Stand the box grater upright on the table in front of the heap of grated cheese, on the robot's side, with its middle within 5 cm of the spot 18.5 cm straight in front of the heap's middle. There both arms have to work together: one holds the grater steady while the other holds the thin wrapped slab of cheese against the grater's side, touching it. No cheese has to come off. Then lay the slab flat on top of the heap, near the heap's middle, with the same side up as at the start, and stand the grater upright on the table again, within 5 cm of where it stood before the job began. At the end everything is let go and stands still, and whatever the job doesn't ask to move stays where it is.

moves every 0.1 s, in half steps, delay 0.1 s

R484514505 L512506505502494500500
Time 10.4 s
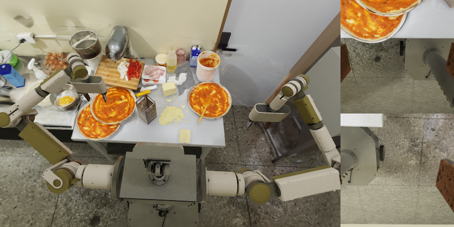C562 R613728356501600496600498495084 L402727394499600498600500496084

R475528511 L525514513502488502500
R447554519502502500500 L549526522504480504500
R421578528504502500500 L572536531508472504500
R411586528504500500500 L578540530508470504500
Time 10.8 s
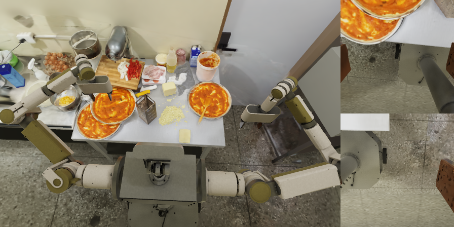C562 R603737360501600498600499495084 L410731397499600501600501508084

R409590529504500500500 L578542530508470504500
R409590529504502498500 L580542532506470504500
R407590529504502500500 L580542532506470504500
R405592529 L580544532508472504500
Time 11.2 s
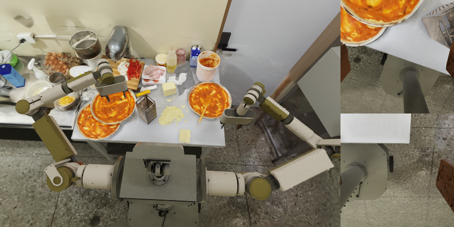C562 R583755367501600503600499494084 L427740404495600507595502532084

R407592529502500498500 L580546530506474504500
R405590529504500498500 L575552528506472504500
R405590531504500500500 L573556528508470504500
R405596529504498500500 L567564525508468506500
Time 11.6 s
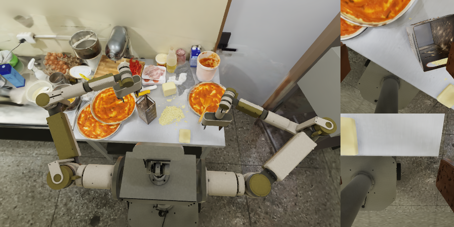C562 R562774373501600507600499494084 L443750411491599511585502553084

R407598527 L561568521508464506500
R413604524502500500500 L543554512506474504500
R421606524504502500500 L524538507504484502500
R435614517504502498500 L510520504502492500500
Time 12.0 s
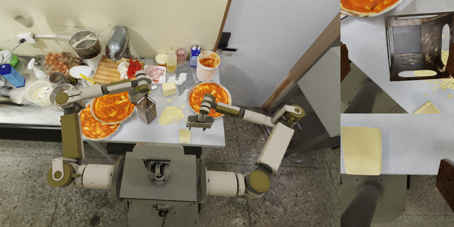C562 R543795380501599510600500494084 L455762415486598514571500570084

R443616517506500500500 L504506500
R466588510
R486562501
R496532500
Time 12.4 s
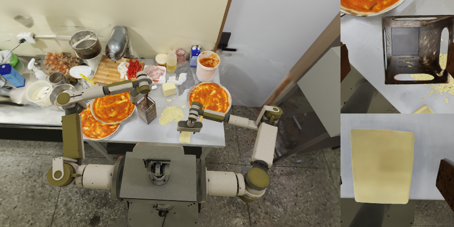C562 R532815383500599514600500494084 L455763415486598514569500572084

R504510500
R506504502
R504504504
R504504504
R506504502
R504502502
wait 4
R492510494490502500500 L498510496496500496460
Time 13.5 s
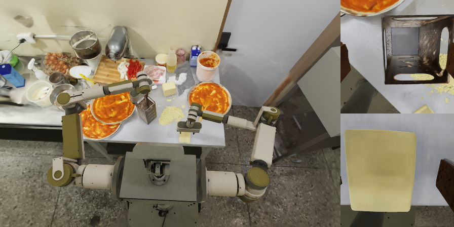C562 R531817383501599513600500494084 L455763415486598514569500572084

R481520489478504501500 L494520492492500492460
R484522491482502501500 L487538485483498483461
R492522498490502500500 L485552477477496475475
R496520498 L485552485485496485491
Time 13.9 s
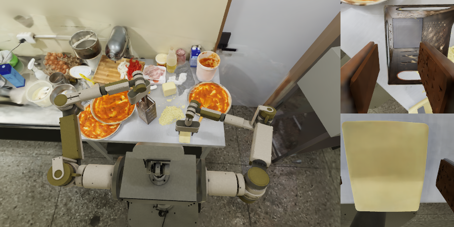C562 R529821382500600502600500491084 L454769413495600505569500572030

R498518498 L490550495496498496500
R498520498 L498550496
R500522500 L498548498
R500522500 L498538498
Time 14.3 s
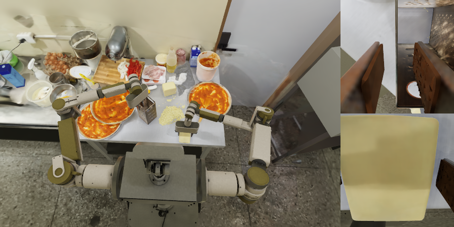C562 R529825382500600501600500491084 L453780411500600500568500573024

R500522498 L500528498
R500512498500500500479 L500514498498500500476
R500504498500500500479 L500504500498500500476
R500500500500500500490
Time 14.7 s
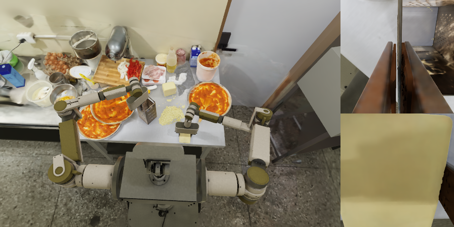C562 R529829381500600500600500491075 L453785411500600500568500573003

R500500500500500500491
R500500500500500500492
R500500500500500500492
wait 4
R500480500 L500478500
R500458500 L500456500
R500454502500524500490 L519436485502510500498
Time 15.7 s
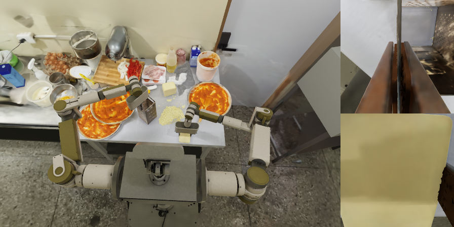C562 R528826381500600501600500491072 L453782411500600499568501573002

R500456502500550500490 L538422468502520500498
R500462504500564500490 L564450449500536500498
R500468504502572500490 L581486434500546500498
R500468508502572500490 L586498426500548500498
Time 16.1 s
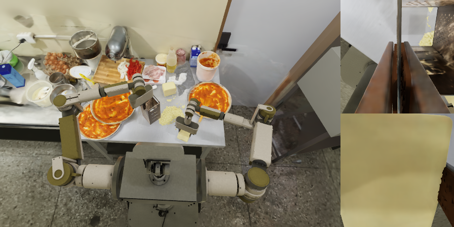C562 R528817382500600500588500452072 L462771403500600500581500559002

R501468512500572500490 L586500426500548500498
R501466518500574500490 L587502428500546500498
R499464520500572500490 L586506426500544500498
R501468522500566500490 L558520449500532500498
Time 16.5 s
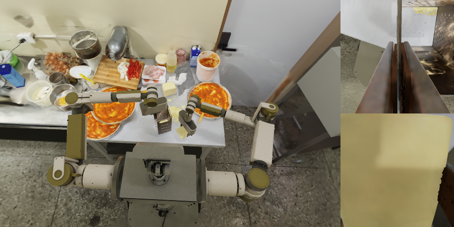C562 R528810384500600500547500412072 L481771387500600500596500527002

R501472522500562500490 L533532472500518500498
R501484512500534500490 L513520487500508500498
R500496504 L502506496
hold
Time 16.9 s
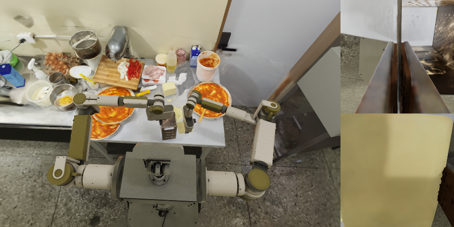C562 R529806387500600500514500401072 L487775381500600499599500514002

hold
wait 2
R496500500 L502520500
R494500498 L502538500
R490500496 L500542498
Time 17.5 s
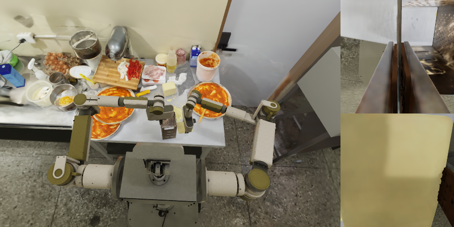C562 R528806387500600500514500401072 L487778382500600500599500514002

R484500497 L500540498
R486500497502498500490 L500526498
R492500498 L500516498
L500506500
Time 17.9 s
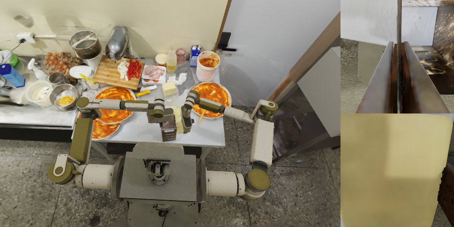C562 R526806387500600500515500401072 L487785381500600500599500514002

L500502500
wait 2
R498500500
R496500500
R494500498
R494500498
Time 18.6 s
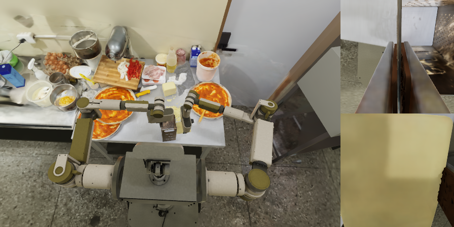C562 R525806387500600501516501401072 L487785382500600500599500514002

R496500500
R496500500
R494500498
R494500498
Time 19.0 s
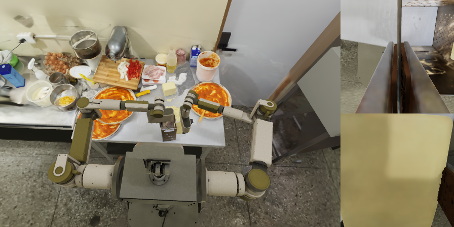C562 R524806387500600501516501401072 L487785382500600500599500514002

R496500500
R496500500
R494500500
R494500500
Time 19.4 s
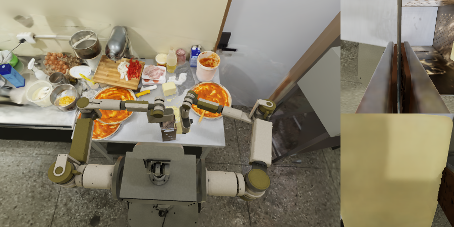C562 R524806386501600501516500401072 L487785382500600500599500513002

R500500500
R500500500
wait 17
R508500508500496500490 L500480500
R517500517500494500490 L500462500
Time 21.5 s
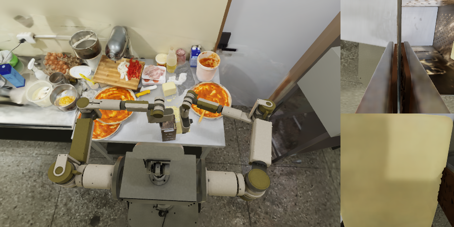C562 R524806387501600501516500401072 L487785382499600500599501514002

R506504544500488500490 L487438515
R491506565500484500490 L473420527500500498498
R469506568500486500490 L448448551
R455506566500486500490 L427480572
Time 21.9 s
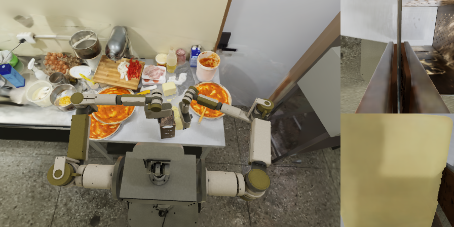C562 R523807397501600500525500403072 L484772385501600499599500513002

R449506563500484500490 L422496574
R449506563500484500490 L422500574
R449508565500484500490 L421502572
R447508563500484500490 L421500572
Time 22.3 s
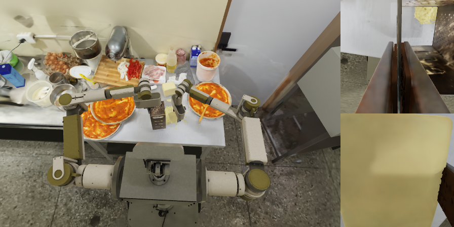C562 R514808409501600500534500406072 L470771398501600500599499513002

R449516561498486500490 L423502572
R453524560498486500490 L423506572
R474536533500492500490 L448518547
R492548506 L473528523
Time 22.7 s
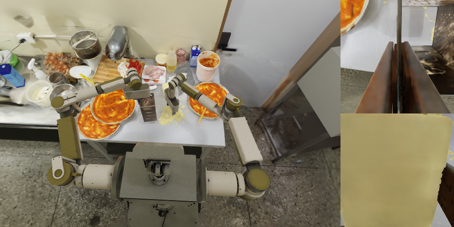C562 R503812424500600500546500411072 L452772416501600500599499514002

R498538498 L489518511
R500524496 L496504502
R500510500
hold
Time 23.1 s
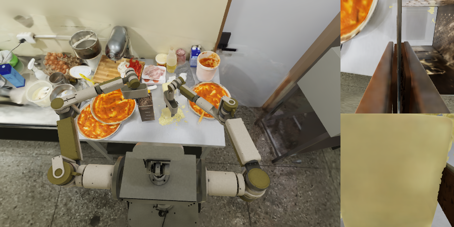C562 R502819424500600500546500411072 L449775417501600499599499514002

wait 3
R502502500 L500502500
R500504500 L500504500
R500506500 L500504500
R500506500 L500506500
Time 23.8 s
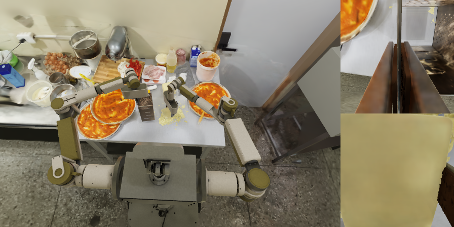C562 R502819424500600500546500411072 L449776417501600499599500514002

R500504500 L500506500
R500504500 L500506500
R500506500 L500504500
R500506498 L500504498
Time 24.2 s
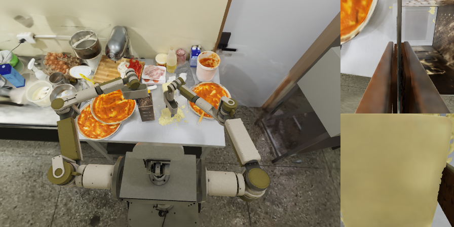C562 R502820424500600500546500411072 L449777417501600499599500514002

R500500500 L500500500
R500500500 L500500500
hold
hold
R500500500500500500514 L500516500
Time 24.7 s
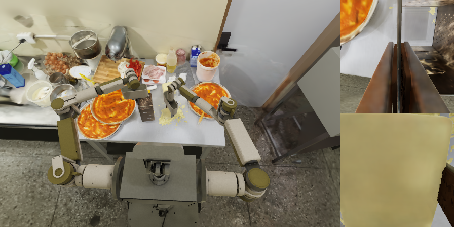C562 R502821424500600500546500411072 L449777417501600499599499514002

R500500500500500500513 L502532500
R500484500500500500505 L500536500
R500468500 L500534500
R502444502 L500522500
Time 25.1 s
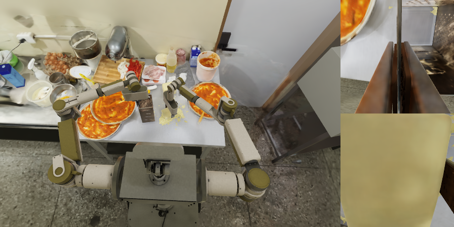C562 R501819424500600500547500411083 L449783417501600499599499514002

R500424502 L500514498
R518412495 L500506498500500502522
R535404488 L500502500500500502522
R563420479 L500480500500500500535
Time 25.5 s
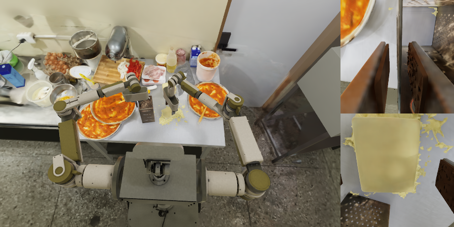C562 R503803422500600499547500412083 L449785418501600500599500514019

R583434470 L500458500500500500526
R591444467 L498424502500500500507
R590446466 L496398500
R573460476 L474394505502500500534
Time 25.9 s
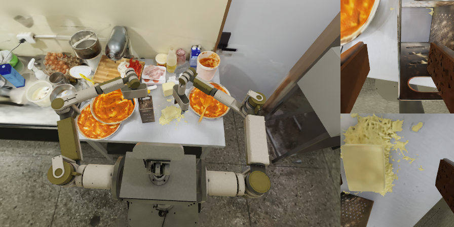C562 R520789415500600500547500412083 L449773418500600499599500514050

R547472484 L454404506502500500534
R526486493 L454430506502500500513
R508496500 L464454504
L482478501
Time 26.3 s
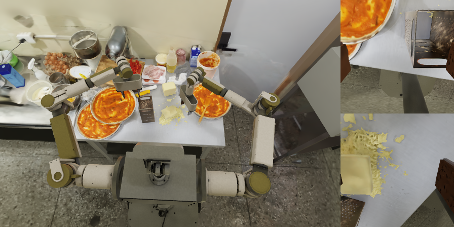C562 R528784411499600500547500412083 L441756419500600500599500514084

L496494502
hold
hold
hold
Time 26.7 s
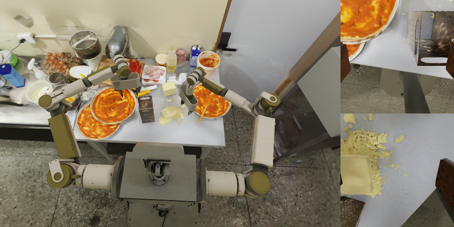C562 R528784412499600500547500412083 L439753419500600501599500514084

hold
hold
hold
hold
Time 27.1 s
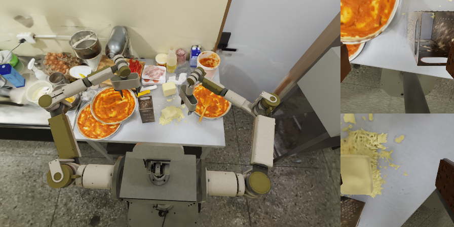C562 R528784412499600500547500412083 L439753419500600501599500514084

hold
hold
hold
hold
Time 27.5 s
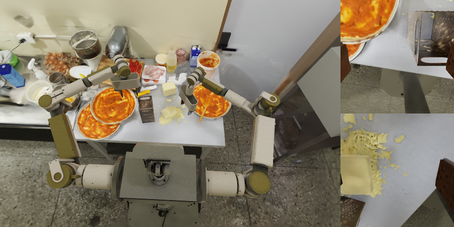C562 R528784412499600500547500412083 L439753419500600501599500514084

hold
hold
hold
hold
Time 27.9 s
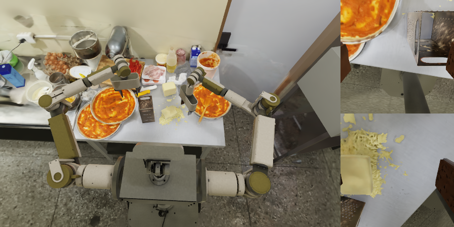C562 R528784412499600500547500412083 L439753419500600501599500514084

done
